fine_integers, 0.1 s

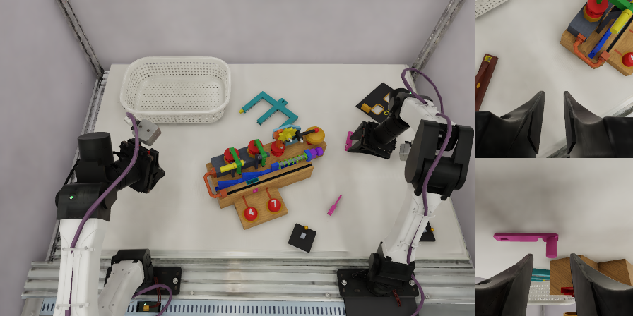R 409 -302 35, 9 25 -96, -95 30 -1, 44. L 208 246 235, 69 -45 -57, -52 -85 5, 23. Camera -182 46 958, 50 1 -86, 1 -100 -1
40885,-30205,3482,-17283,23436,2230,4439,20759,24610,23483,24706,-6591,12650,2264

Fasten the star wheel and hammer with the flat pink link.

40763,-30012,2716,-17319,23502,2342,0,20753,24610,23478,24707,-6591,12645,2316
